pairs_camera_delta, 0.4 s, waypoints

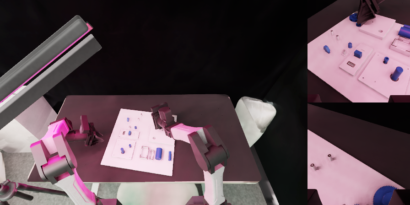R 23 123 1005, -37 -20 91, 90 -34 28, 32. L -289 198 893, 81 4 58, 40 69 -60, 28. Camera 882, -1 -65 -76

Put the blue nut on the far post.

R: position x=-1 y=+4 z=+3 rotation rx=+0.0 ry=-0.5 rz=-0.2 grip=+1 | L: position x=+0 y=+0 z=+0 rotation rx=+0.0 ry=+0.0 rz=+0.1 grip=+1
